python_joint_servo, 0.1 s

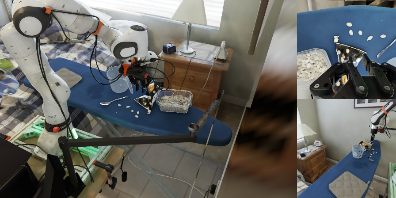R joints -23 -16 -21 -148 -6 135 -37, 312 -295 116, 4 1 -100, 3 100 1, 30. Camera -690 -792 914, 72 32 -61, 41 -91 0
arm.servo_j([-0.406, -0.282, -0.369, -2.585, -0.102, 2.360, -0.651])
arm.gripper.move(0.030)

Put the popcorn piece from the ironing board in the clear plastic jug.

arm.servo_j([-0.443, -0.101, -0.440, -2.551, -0.054, 2.502, -0.664])
